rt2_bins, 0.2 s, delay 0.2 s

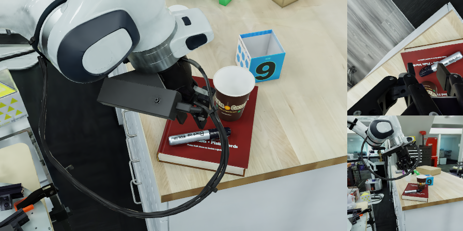R 437 -4 228, 30 -14 -94, -56 78 -29, 37. Camera 200 -456 871, 26 57 -78, 91 -41 0

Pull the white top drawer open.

0 126 164 109 121 123 141 148
